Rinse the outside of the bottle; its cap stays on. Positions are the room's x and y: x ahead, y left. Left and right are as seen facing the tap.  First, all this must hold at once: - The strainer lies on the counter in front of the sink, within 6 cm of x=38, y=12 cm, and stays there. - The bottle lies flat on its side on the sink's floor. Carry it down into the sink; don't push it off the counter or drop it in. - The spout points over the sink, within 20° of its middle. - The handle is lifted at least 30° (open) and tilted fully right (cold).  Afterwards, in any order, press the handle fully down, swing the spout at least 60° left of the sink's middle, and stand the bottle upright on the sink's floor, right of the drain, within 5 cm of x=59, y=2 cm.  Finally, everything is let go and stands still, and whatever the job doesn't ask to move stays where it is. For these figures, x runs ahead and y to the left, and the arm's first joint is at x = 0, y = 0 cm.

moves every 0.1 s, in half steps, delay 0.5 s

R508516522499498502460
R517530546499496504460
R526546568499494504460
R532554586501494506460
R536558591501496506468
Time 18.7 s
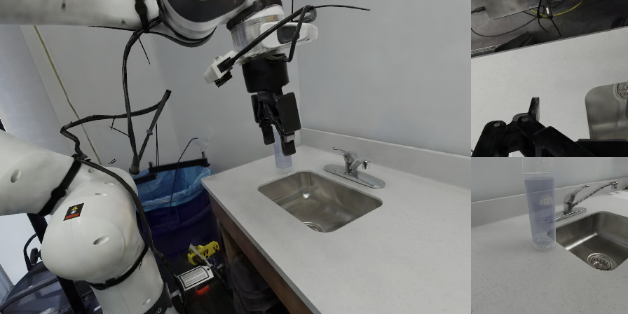C519 R516541354505600499477502597086e398474321

R536556591501496506479
R538554591501498506489
R538550591501498506500
R540548592501498506500
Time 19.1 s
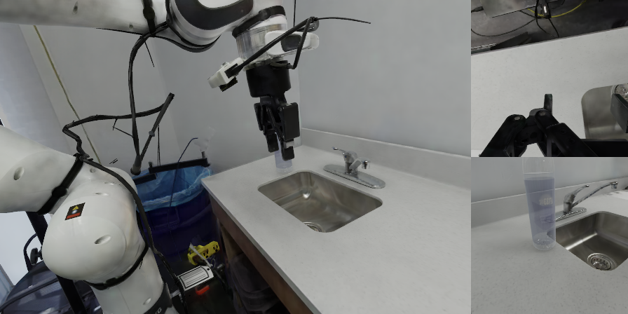C519 R518545360503600498473503596053e403472322

R540550592501496506500
R540550595501496506500
R540550595501496506500
R540550595502498507500
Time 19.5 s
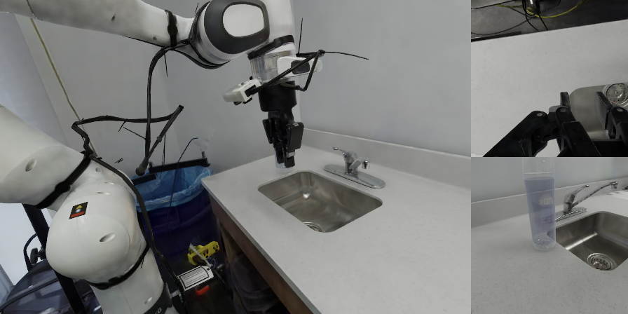C519 R522554372500600497470503595031e413468326

R540552595502498507500
R540552595502498507500
R540552595501498506500
R539552596501498506500
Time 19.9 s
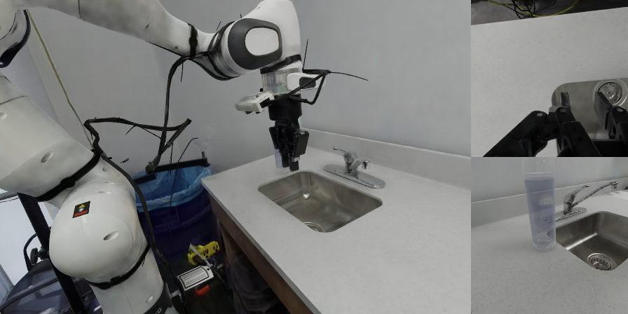C519 R527563385497600496466503594031e426465333

R539552596501498506500
R539554596502498507500
R539554593502498507500
R538560591501498506500
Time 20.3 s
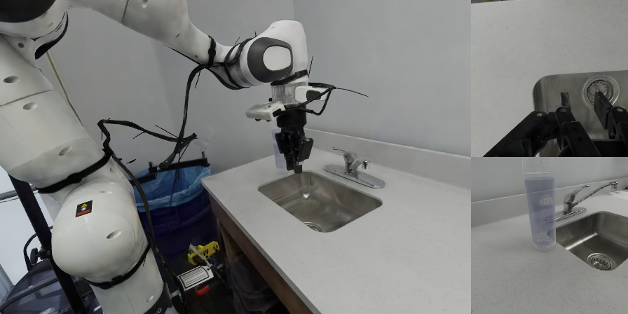C519 R531571396494600495464502593031e439465340

R537566587501498506500
R535570585501498506500
R532576576
R531582567500500503500
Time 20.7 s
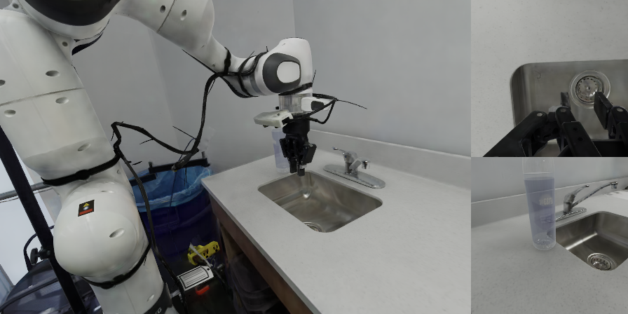C519 R535578406492600495461502592031e449467346

R529586560
R526590548500500500500
R524594541
R520594533
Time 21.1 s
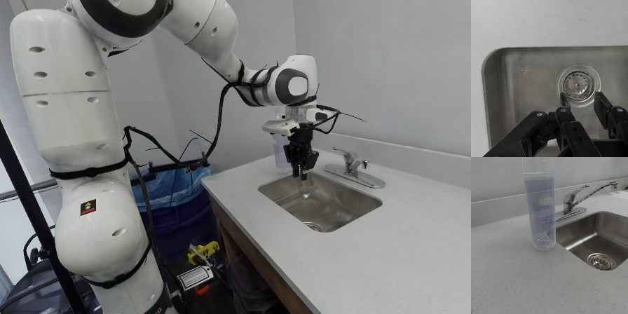C519 R538588417488599494459500591031e461471354

R518596526
R517594521
R515586517
R515568514
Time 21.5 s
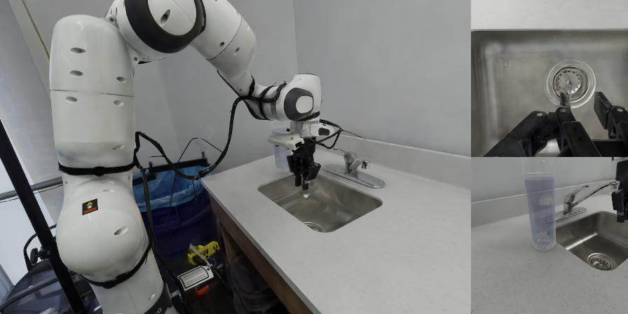C519 R541601424486599495458499591031e470477360

R516556512
R514544511
R514538511
R514532508
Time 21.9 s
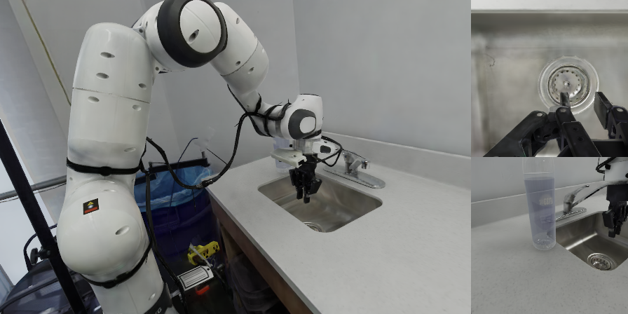C519 R541616426485599495458498591031e477483365

R512528507
R512524507
R512522504
R512520504
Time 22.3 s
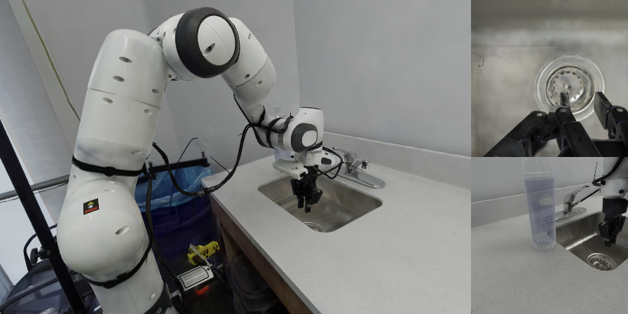C519 R542624427485599495458498591031e481487367

R512520504
R512516504
R513510503
R513506503
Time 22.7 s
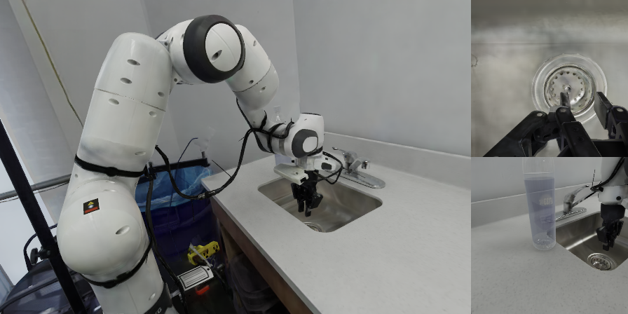C519 R542628428485599495458498591031e483489368

R512502501496500495500
R512500501496500495500
R510500500
R507500501
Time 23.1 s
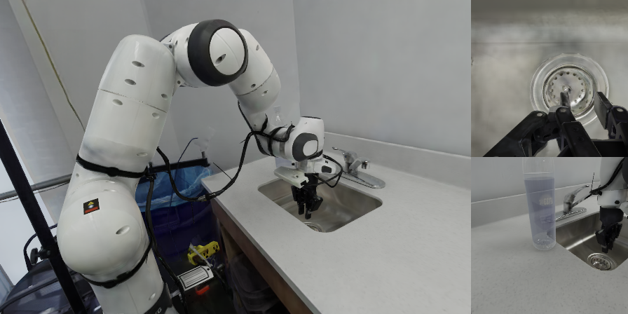C519 R542630428485599495458498591031e484490369

R504500501
hold
hold
hold
